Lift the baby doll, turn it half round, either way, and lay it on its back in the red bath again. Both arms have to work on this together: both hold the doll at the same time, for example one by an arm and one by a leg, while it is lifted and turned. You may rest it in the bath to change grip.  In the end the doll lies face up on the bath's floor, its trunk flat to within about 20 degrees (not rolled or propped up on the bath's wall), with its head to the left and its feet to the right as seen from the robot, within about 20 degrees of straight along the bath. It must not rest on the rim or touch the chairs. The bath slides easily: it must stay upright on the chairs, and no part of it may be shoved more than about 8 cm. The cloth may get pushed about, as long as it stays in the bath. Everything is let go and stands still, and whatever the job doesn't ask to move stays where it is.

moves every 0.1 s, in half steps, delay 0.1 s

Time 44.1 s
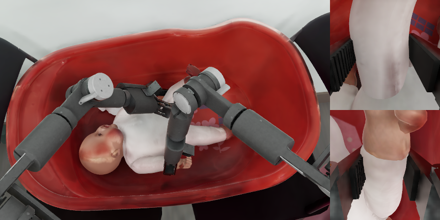C565 R499761330491599488493488401030e572659295 L505753378566568532554486417050e427660280

Le488504498
Le488504498
L496502499e488504498
Le488504498
L496502501
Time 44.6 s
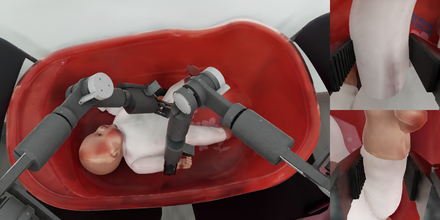C565 R499761330491599488494488401030e572659295 L505753378566568532554486417050e427659280

hold
Le490504498
Le488506498
Le488504498
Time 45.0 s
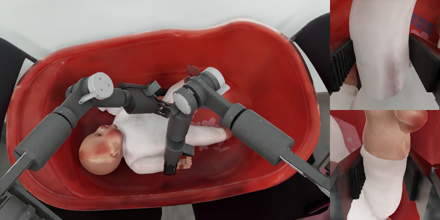C565 R499761330491599488494488401030e571659295 L505753378566568532554486417050e428659280

Le488504498
Le488504498
R501502494500500498527 L498500500502500500523e491508494
R502500488500500498527 L498502500502500500523e489508494
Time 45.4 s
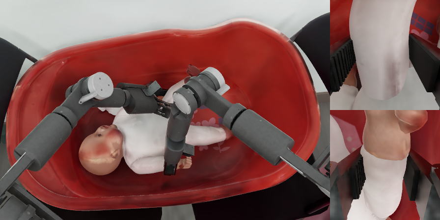C565 R499761329492599488495488401044e572659294 L504753378566568532553488416058e427660280

R502500490500500500520 L494504499502500500521
L500500500500498498507
R504490503 L493492495
R506478503 L485484491
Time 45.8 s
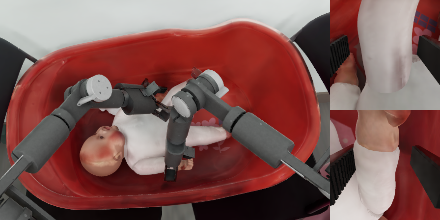C565 R499761328492599488496488401055e573660294 L503752378566568533554489416071e424661279

R507474505 L476486488e451514488
R507474505 L478484488
R507474505 L478484488
R507474505 L478484488
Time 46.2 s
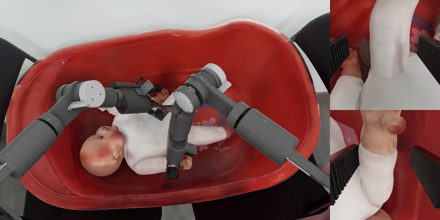C565 R501755328492599488496488401055e575661296 L499747377565568534554489417071e414664276

R505478505 L481486491
R505478507 L484486489e481518483
R507476505 L484482487e481520481
R509474506 L486480487
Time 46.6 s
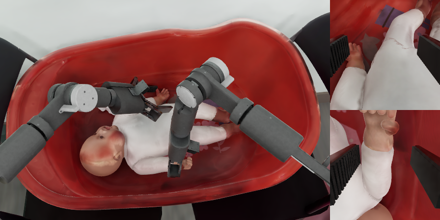C565 R502751329492599488496487401055e577661297 L496745375565568533553490416071e409665274

R507474505 L482480489
R507472505 L482480489
R507472505 L482482487
R507474507e513488516 L482480487e483512483
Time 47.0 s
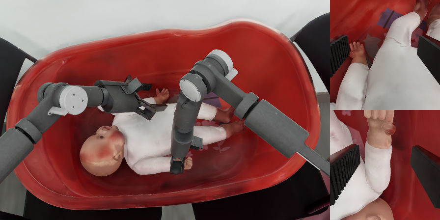C565 R503744329492599487496487401055e580660299 L491740373565568533554490416071e403667271

R507476505e511486516 L484482487e487514484
R511474508 L488480488
R509474506 L486482487
R509474506 L484480487
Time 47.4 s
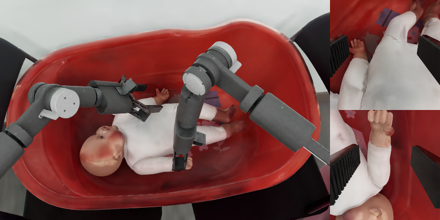C565 R505740330492599488496487401055e582659301 L488736371565568533554490416071e399668269

R509474506 L484478487
R509474506 L482480487
R509474506 L484480487
R507472505 L484480485
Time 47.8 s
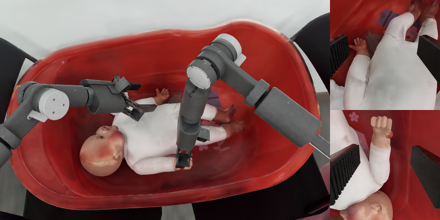C565 R507734331492599488496487401055e584658303 L484731369565568534554490416071e394668267

R507474505 L486480487e486506487
R507474505 L486480487e488506488
R509476506 L490478486
R510474504 L486478486
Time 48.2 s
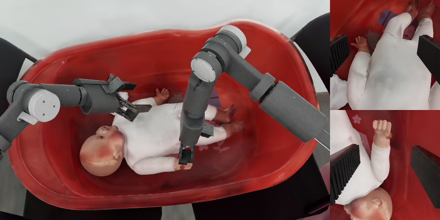C565 R508729331492599488496487401055e585657304 L482727367565568533554490416071e391668265

R510472504 L484478485
R509472506 L484478487
R509474506 L486478487
R510474504 L486480486
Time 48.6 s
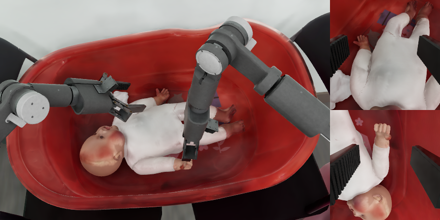C565 R510724332492599488496487401055e587655305 L478723365565568533554490416071e387667264

R510474504 L486480486
R505486505 L493490491
R502498502 L501496496
L503500494
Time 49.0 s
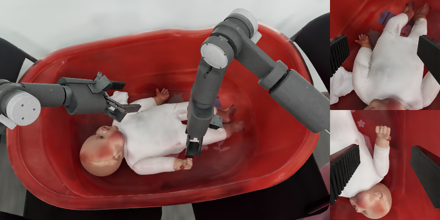C565 R511720332492599488496488401055e587654306 L476721364565568533554490416071e384666263

L503500494
L503500494
L503498494
L503500496
hold
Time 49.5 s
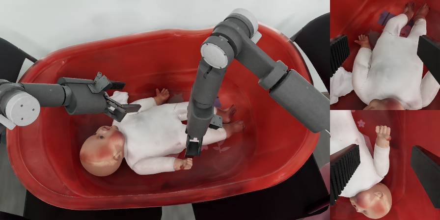C565 R511720332492599488496488401055e587654306 L476720364565568534554490416071e384666263

hold
hold
hold
hold
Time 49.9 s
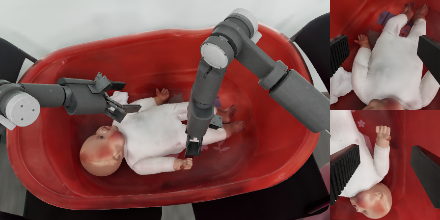C565 R511720332492599488496488401055e587654306 L476720364565568533554490416071e384666262

hold
hold
hold
hold
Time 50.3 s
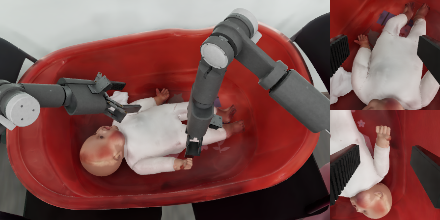C565 R511720332492599488496488401055e587654306 L476720364565568533554490416071e384666262

hold
hold
hold
hold
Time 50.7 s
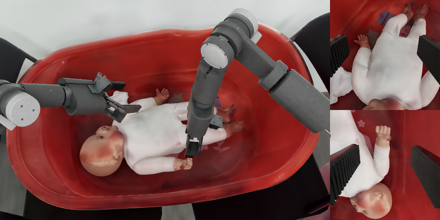C565 R511720332492599488496488401055e587654306 L476720364565568533554490416071e384666262

done
